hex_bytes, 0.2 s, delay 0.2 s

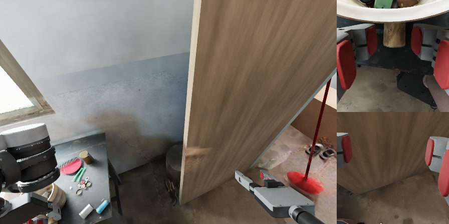R 409 735 307, 0 67 74, 100 -1 1, 106. L -540 818 131, -3 100 4, 87 0 50, 55. Base. Camera 858, 0 70 72, 100 0 0

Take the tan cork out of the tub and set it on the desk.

80381380B7FA80680A0007F18048257FE8007F7772800800800
